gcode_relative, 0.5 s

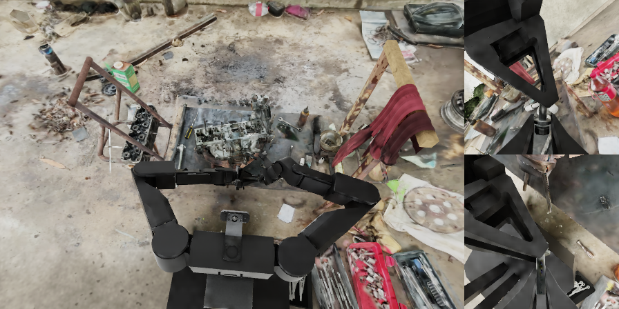R 351 -106 171, 2 42 -91, 58 -74 -33, 7. L 365 -79 160, 7 -99 -8, -74 0 -67, 16. Camera -180 -4 1205, 54 4 -84, 9 -100 1

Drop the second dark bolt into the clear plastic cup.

T1 G91 G1 X2.5 Y-3.7 Z1.2 A0.0 B-0.1 C-0.9 S0.0
T2 G91 G1 X-0.3 Y-0.1 Z0.4 A0.0 B0.0 C0.0 S33.6
